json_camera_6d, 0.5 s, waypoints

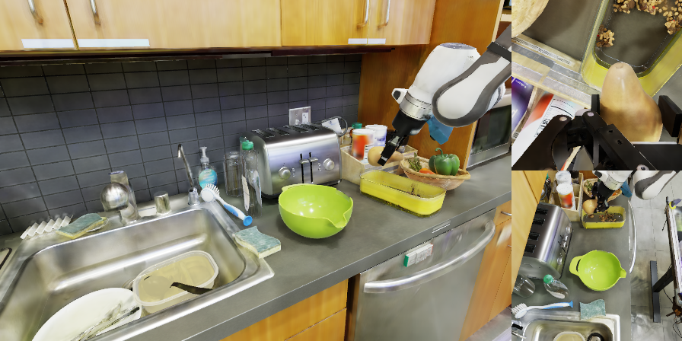R 410 -40 829, -13 70 70, -64 48 -60, 59. Camera 403, -6 -94 -34
{"arm": {"position": [0.410, -0.040, 0.829], "rotation": [0.758, 0.526, -0.386, -0.639, 0.479, -0.602], "gripper": 0.059}}

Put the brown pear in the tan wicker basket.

{"arm": {"position": [0.545, -0.066, 0.880], "rotation": [0.317, 0.517, -0.795, -0.931, 0.331, -0.156], "gripper": 0.019}}
